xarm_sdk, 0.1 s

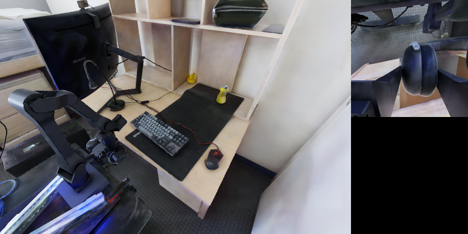R 192 60 -34, 3 16 -99, 16 97 16, 46. Camera -6 -467 618, 63 42 -65, 56 -83 0
arm.set_servo_cartesian([191.8, 59.6, -34.3, 170.8, 0.2, 170.4])
arm.set_gripper_position(455)

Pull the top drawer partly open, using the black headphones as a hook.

arm.set_servo_cartesian([197.2, 57.0, -50.7, 171.7, 2.1, 172.3])
arm.set_gripper_position(19)
